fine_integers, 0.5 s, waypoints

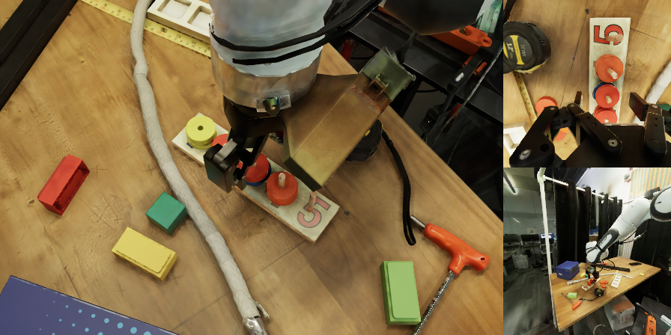R 559 31 44, 0 -1 -100, 100 5 0, 66. Camera 763 201 546, -34 -30 -89, -66 75 0
55935,3099,4376,21633,22726,-143,6608

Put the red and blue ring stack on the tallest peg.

56256,2881,3678,21478,22932,-51,6625
